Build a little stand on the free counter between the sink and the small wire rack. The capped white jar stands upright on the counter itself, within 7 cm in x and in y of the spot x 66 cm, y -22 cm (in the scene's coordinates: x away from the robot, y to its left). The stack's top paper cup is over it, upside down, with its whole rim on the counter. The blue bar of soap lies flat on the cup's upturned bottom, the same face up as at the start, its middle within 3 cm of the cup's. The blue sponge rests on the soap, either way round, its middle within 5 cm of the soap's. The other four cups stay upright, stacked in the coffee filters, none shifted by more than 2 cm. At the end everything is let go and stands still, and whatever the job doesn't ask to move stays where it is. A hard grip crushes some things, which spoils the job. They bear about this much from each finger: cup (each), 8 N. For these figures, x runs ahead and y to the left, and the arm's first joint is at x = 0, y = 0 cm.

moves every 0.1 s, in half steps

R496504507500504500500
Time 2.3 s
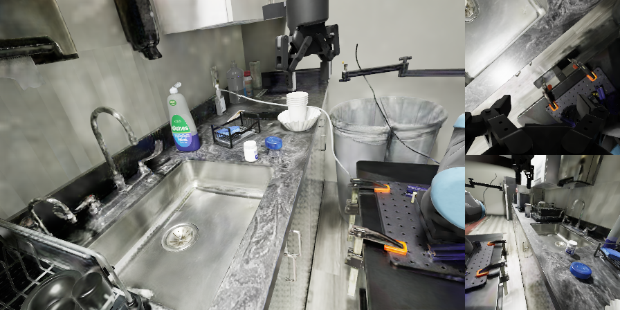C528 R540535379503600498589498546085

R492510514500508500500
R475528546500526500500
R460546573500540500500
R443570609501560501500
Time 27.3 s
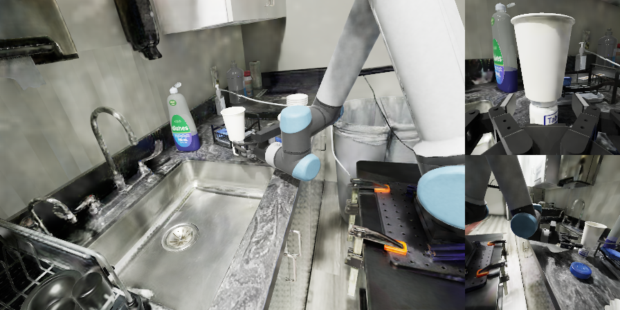C528 R499590447444500583583500556073

R497498503
R497498503
hold
hold
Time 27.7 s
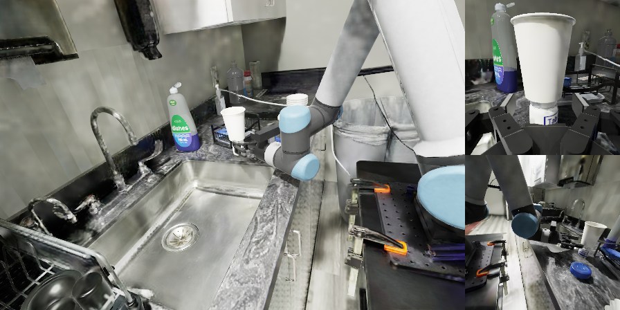C528 R499589447444500583583500556073

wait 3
R497500503
R496498507
R483496523
R473494540
R460494559
R452494570
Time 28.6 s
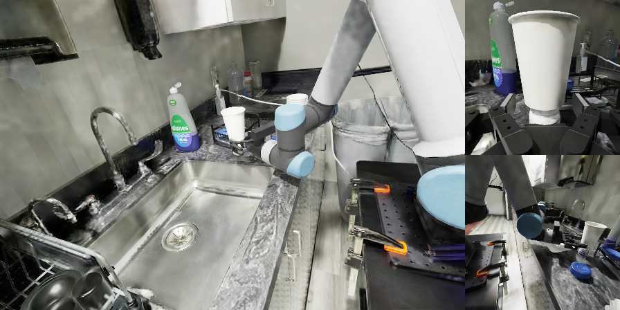C528 R495589451444500583583500556073

R453496569
R457498565
R470498549
R480500536
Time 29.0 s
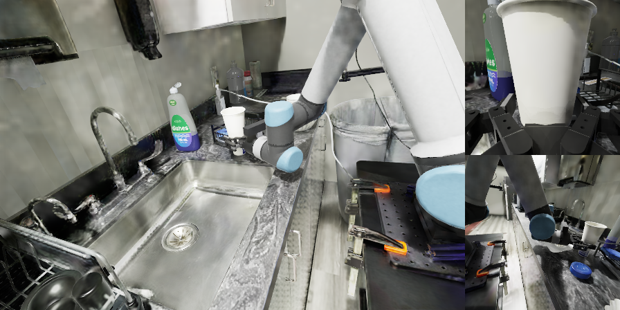C528 R491588458444500583583500556073

R488500521
R495500511
R499500507500500500484
R500500503500500500484
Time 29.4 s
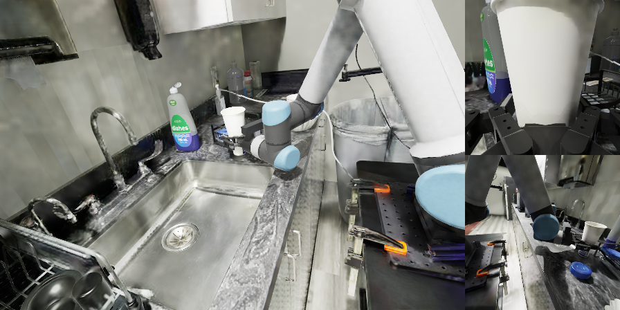C528 R489588460444500583583500556073

R500500503500500500484
hold
R501500501500500500492
hold
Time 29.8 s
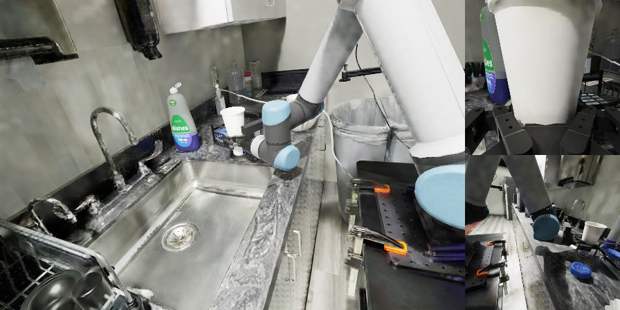C528 R489588461444500583583500556057

R500498500
R500496500
R500488500
R500482500
R500474500
R500468500
R500470500
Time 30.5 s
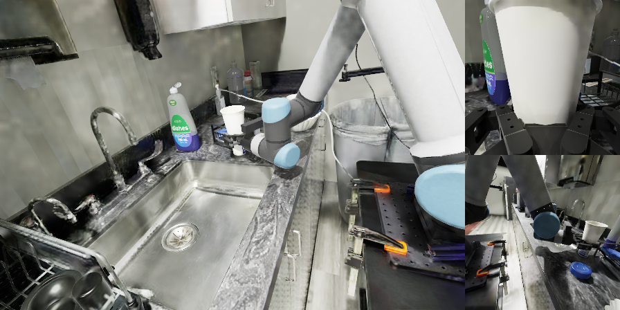C528 R489587461444501583583500556057

R500472500
R500478500
R499484501
R499486501
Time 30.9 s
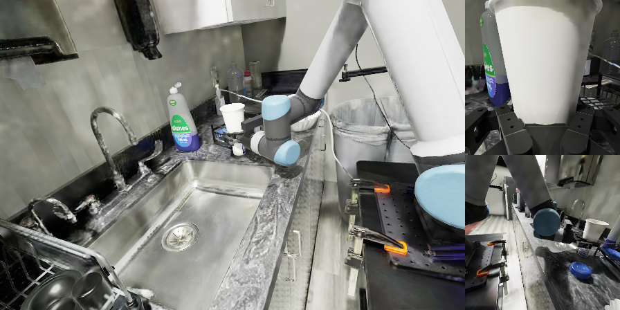C528 R489585461444501583583500556057

R497488500
R497490500
R499494499
hold
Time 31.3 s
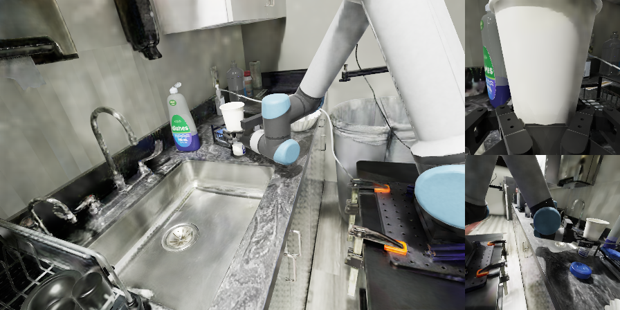C528 R489584461444500583583500556057

hold
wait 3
R501500499496500504500
R501496499492500511500
R501484499475500534500
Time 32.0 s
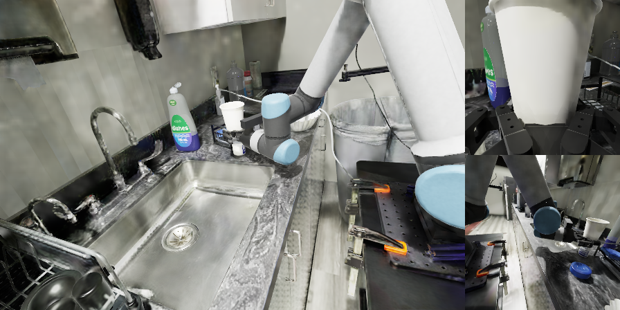C528 R489583461444500583583502556057

R503470497462500557500
R504452496441500587500
R506440494424500610500
R506430494413500628500
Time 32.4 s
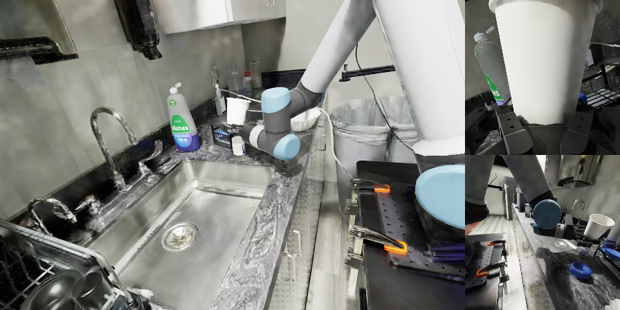C528 R489578460444500583576540551057

R507424493407500638500
R507420493404500643500
R507418493401500646500
R506418494400500648500
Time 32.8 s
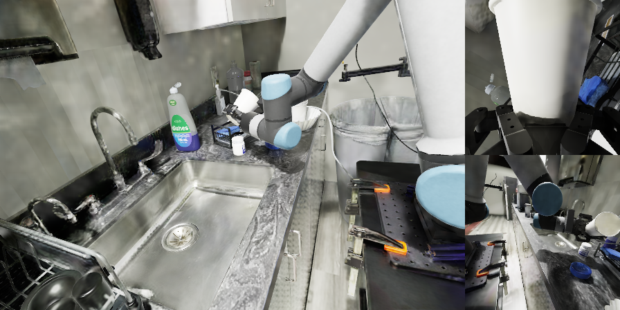C528 R490569459444500583538589525057

R506418494398500649500
R503430497398500652500
R501440499397500653500
R499458501394500656500
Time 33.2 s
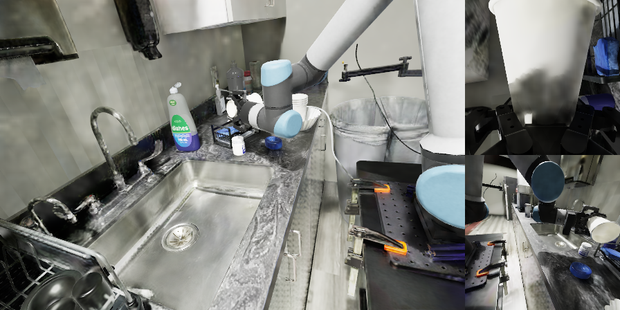C528 R491561459444500583481597487057

R497474506393500658500
R495486509393500658500
R493494510393500661500
R493504510401500646500
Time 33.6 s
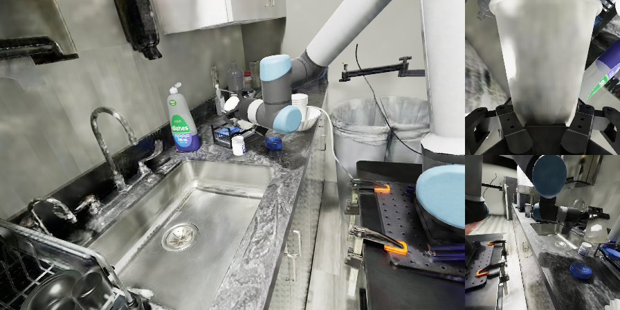C528 R490559459444500583433559455057

R493514510412502632500
R495530509431500600500
R496542507453500569500
R497552506473500540500
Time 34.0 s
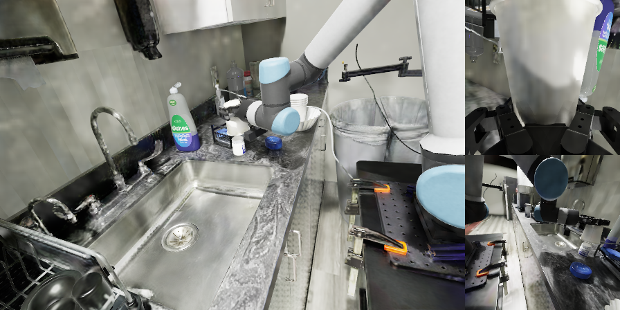C528 R490560460444500583417511445057

R499560504485500522500
R500570503492500509500
R501576501
R503582500
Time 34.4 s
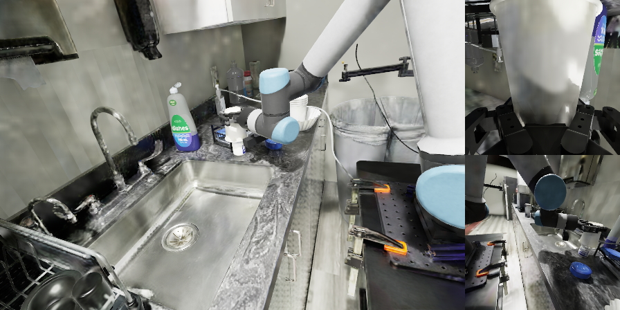C528 R489567461444499583417501444057

R503584500
R503582500
R503578500
R503568500
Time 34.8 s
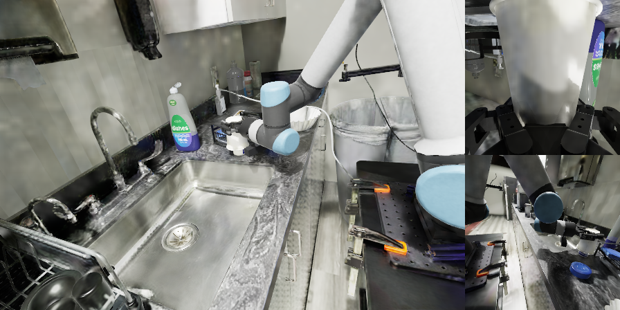C528 R489575461444499583417500444057

R503560500
R503546500
R503536500
R503526500
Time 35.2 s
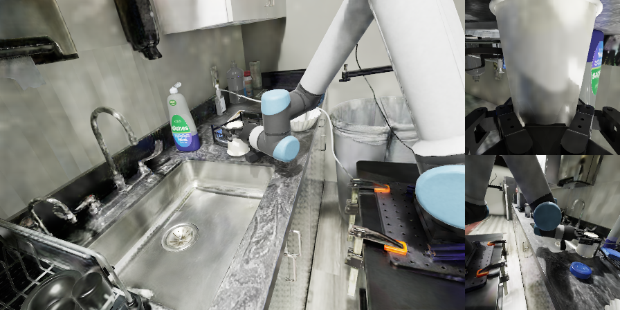C528 R489581461444499583417500444057

R503520500
R503514500499500499516
R503512500499500499516
R503510500499500499516
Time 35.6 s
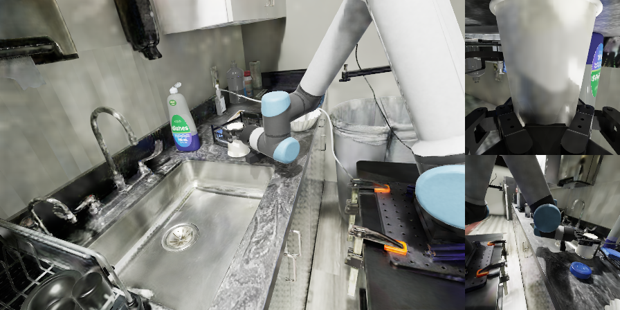C528 R489582461444500583417501444061

R503508500499500499516
R503504500500500500508
hold
hold
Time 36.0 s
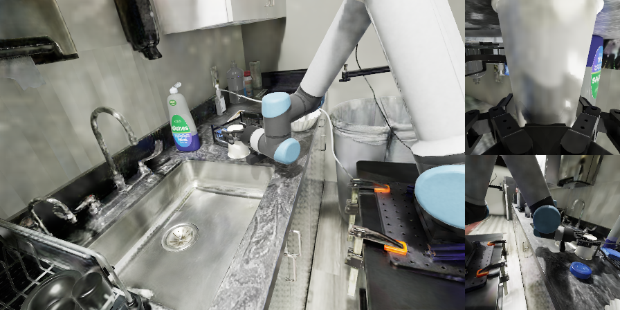C528 R490583461444500583417501444073

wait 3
R500490497
R501482496
R501454484501498501500
R501426473503494503500
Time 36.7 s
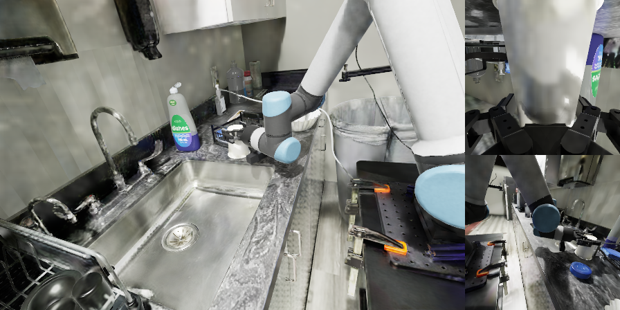C528 R490581460444500583417501444073

R472392454510478507500
R442368439517460511500
R399346414533434515500
R366334397546414516500
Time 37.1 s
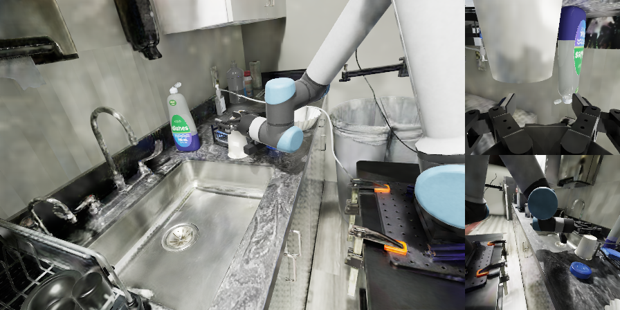C528 R484567454432493573426501432073

R356332364561394514500
R357334337575382511500
R384360309589374502500
R412386285602370495500
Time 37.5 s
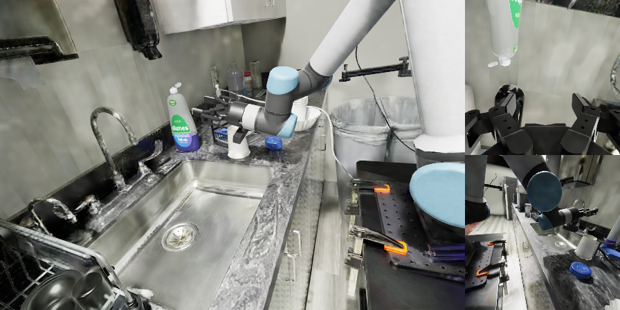C528 R466549435408474530464521409073

R459440283613370484500
R499488288621372475500
R545550324628380462500
R581600361633386453500
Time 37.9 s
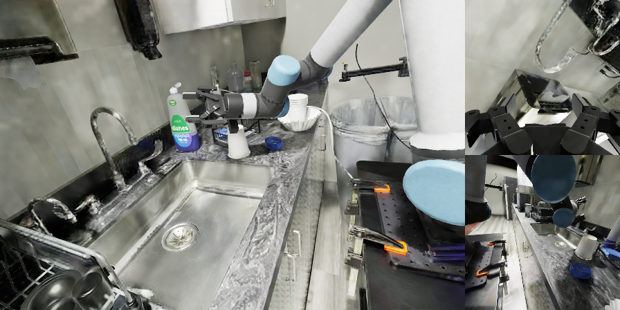C528 R463545409407483466516564424073

R615642427635398444500
R641670483639406436500
R660678553634422429500
R669674607631432427500
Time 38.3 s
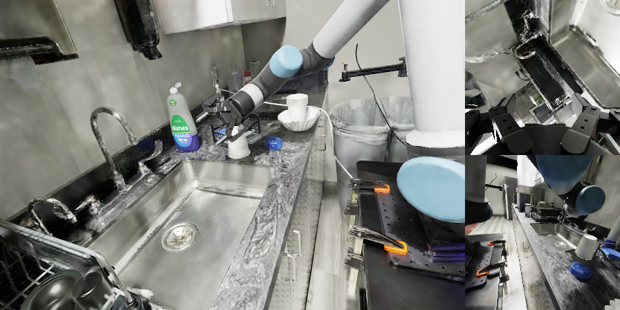C528 R478564403431533436555581482073

R674650656623446427500
R676626689617456427500
R677590711609466427500
R676562724603474430500
